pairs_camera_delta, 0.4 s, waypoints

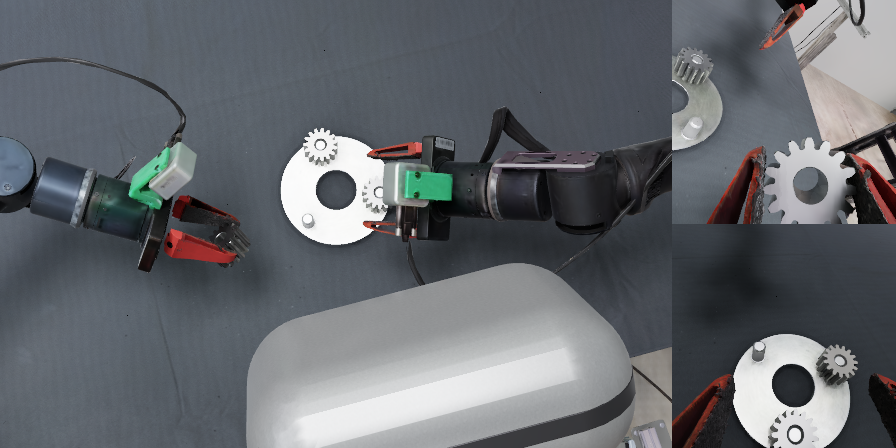R 47 -37 918, -83 -5 55, 6 -100 0, 66. L -116 18 884, 92 28 26, 1 66 -75, 42. Camera 1018, 0 -18 -98

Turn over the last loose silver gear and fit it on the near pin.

R: position x=-43 y=+34 z=-121 rotation rx=+20.1 ry=-25.7 rz=+8.5 grip=+1 | L: position x=+26 y=-30 z=-63 rotation rx=-25.7 ry=+26.0 rz=-5.5 grip=-12
